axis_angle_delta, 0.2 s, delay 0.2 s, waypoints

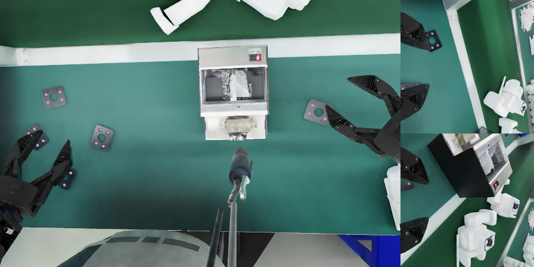R 287 -326 117, 48 58 -66, 79 -61 3, 57. L 206 248 113, 71 -24 -66, -33 -94 -1, 58. Camera 316 -147 853, -14 12 -98, -2 -99 -11

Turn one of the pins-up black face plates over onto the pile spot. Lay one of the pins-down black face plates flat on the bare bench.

right position: -4.9 0.4 -6.5; rotation: -0.14 0.20 0.97 17.3; gripper: 5.7
left position: -3.3 -4.8 -6.2; rotation: 0.06 0.82 -0.57 4.5; gripper: 5.7
